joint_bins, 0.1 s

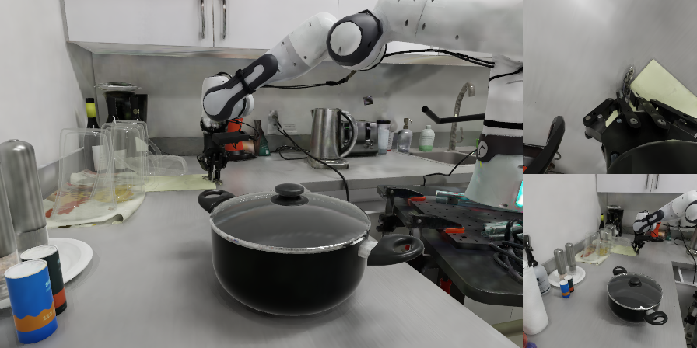R joints -24 74 0 -48 -2 127 15, 728 -333 16, 5 -5 -100, 62 78 0, 21. Camera 427 687 282, 13 -96 -23, -99 -13 0

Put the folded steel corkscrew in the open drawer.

128 119 128 118 128 129 128 1
